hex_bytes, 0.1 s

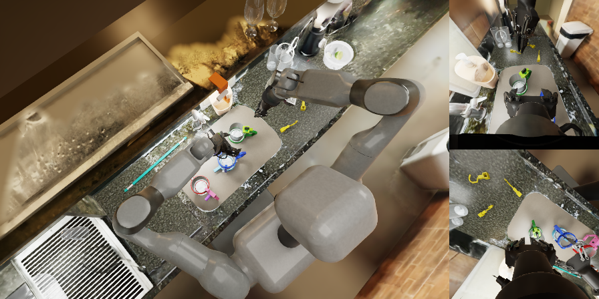R 144 1091 500, -25 97 6, -26 -1 -97, 20. L 49 1151 385, 50 77 39, 61 1 -79, 89. Camera 1272, 0 96 29, 100 0 0

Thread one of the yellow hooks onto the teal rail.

8117D47EF80D801835C5B80284C7F58108007DE005
